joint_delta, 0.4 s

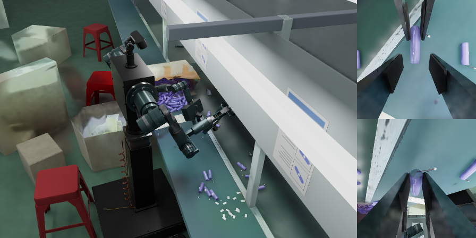R joints -66 105 88 -86 14 121 72, 420 -94 80, -24 37 -90, -84 -54 0, 18. L joints -114 -102 160 -100 -13 95 -19, 389 -45 99, 21 -34 -92, -85 -53 0, 39. Camera -340 -1516 1269, 31 77 -56, 93 -37 0

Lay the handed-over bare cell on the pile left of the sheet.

R501496500501499503498482 L524489483531523476533461
